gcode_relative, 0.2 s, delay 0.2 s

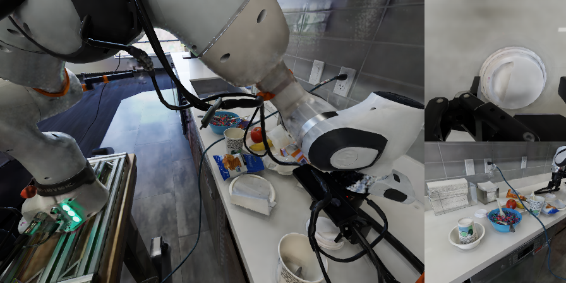R 650 -238 40, -3 1 -100, 1 100 1, 88. Camera 315 -445 496, 17 81 -55, 97 -23 -3

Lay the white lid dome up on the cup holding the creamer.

G91 G1 X-0.5 Y-0.2 Z-5.6 A0.1 B0.0 C0.0 S88.4
